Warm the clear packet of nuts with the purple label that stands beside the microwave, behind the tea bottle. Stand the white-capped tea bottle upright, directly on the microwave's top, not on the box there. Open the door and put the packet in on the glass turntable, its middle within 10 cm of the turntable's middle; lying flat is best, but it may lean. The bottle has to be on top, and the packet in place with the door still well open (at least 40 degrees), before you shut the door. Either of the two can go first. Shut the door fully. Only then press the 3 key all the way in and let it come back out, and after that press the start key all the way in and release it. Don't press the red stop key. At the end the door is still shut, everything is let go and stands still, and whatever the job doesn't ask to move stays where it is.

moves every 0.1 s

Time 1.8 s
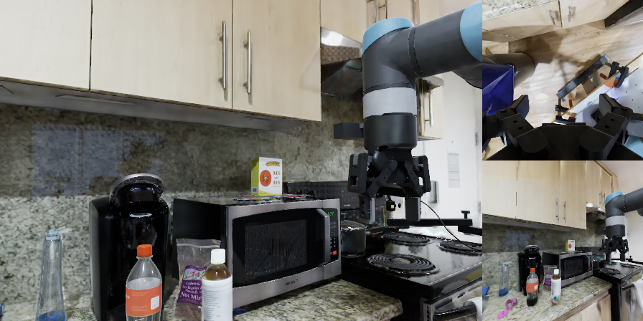C497 R555518366499600500593501537085

R494503503502499502500
R487506507505498503500
R470514515512495507500
R457520521517492510500
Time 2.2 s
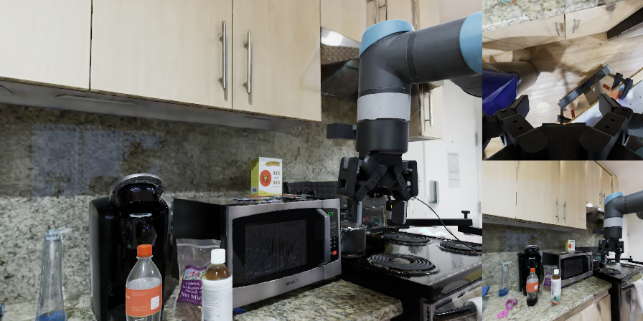C497 R548520370493599509592503540085

R444528527521490514500
R440530530523489515500
R437532531524489515500
R437531531525489515500
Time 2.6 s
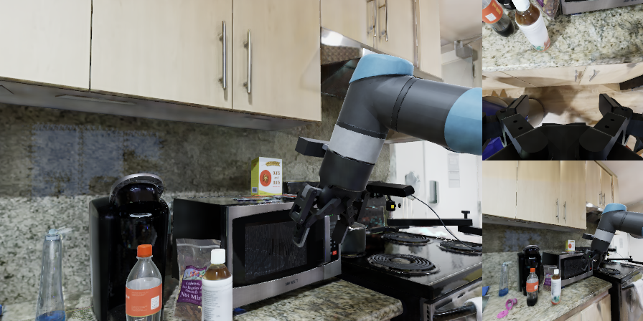C497 R526530382472589535584506553085

R437531530524489515500
R438531530524488515500
R442530528522489514500
R446529526521490513500
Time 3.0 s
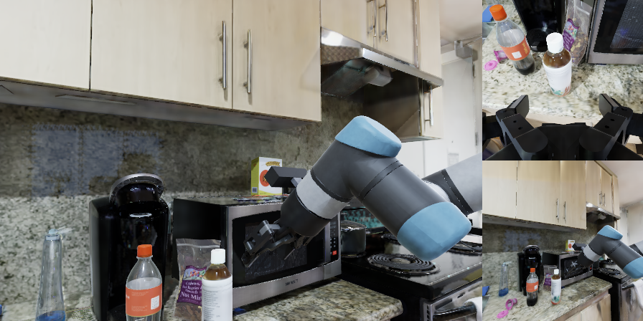C497 R504539393450568554575503566085

R461522518515493509500
R474517512510495505500
R490508504504498502500
R496506501
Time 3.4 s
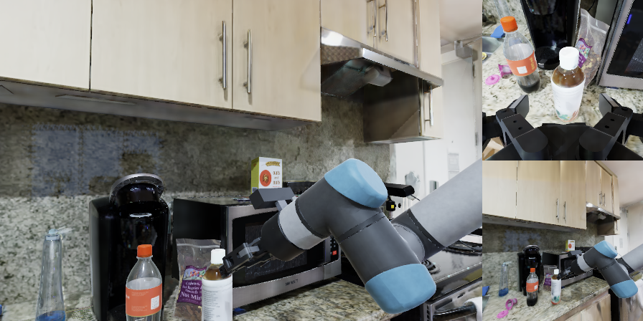C497 R495544397443557559572500570085

R500503498
R500503498
R501503498
R501503499
R501502499
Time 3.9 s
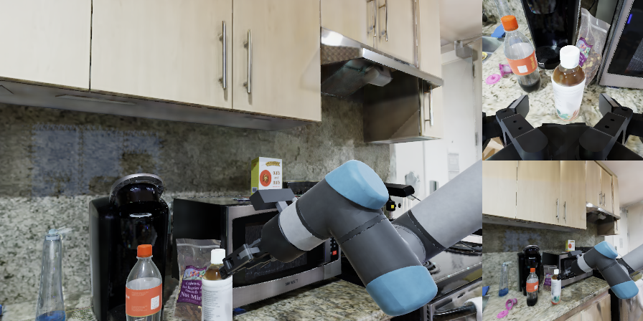C497 R495544397443557559571500570085

hold
hold
R497506506
R494511511
R486522523
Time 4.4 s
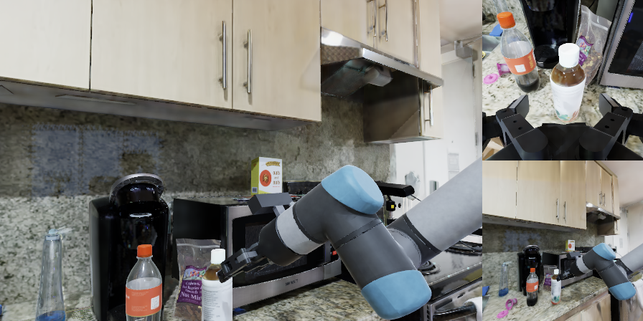C497 R494547399443557558571500570085

R480529531
R474532535
R473529532
R477521524
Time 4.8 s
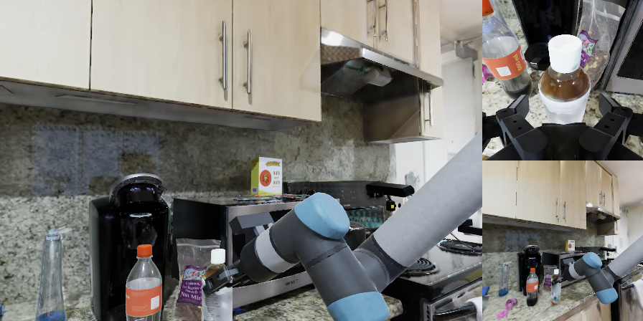C497 R485558410443557558571500570085

R483517519
R491508510500500500460
R496503506500500500460
R499499502500500500462
